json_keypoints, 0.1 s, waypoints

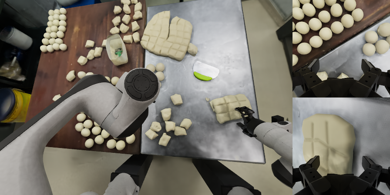R 421 -328 30, 45 13 -88, -85 -24 -47, 85. L 485 175 227, 13 22 -97, 85 -52 0, 85. Camera 368 54 763, 21 18 -96, 4 -98 -17
{"right": {"points": [366.8, -343.5, 136.1, 465.9, -315.4, 55.1, 377.0, -340.8, 5.5]}, "left": {"points": [469.8, 149.1, 343.6, 529.7, 147.7, 227.3, 440.7, 202.5, 227.7]}}

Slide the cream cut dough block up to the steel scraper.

{"right": {"points": [369.2, -343.7, 128.8, 469.1, -316.1, 48.7, 380.4, -340.5, -1.7]}, "left": {"points": [418.5, 187.6, 368.4, 476.3, 182.5, 251.0, 385.4, 234.6, 250.7]}}
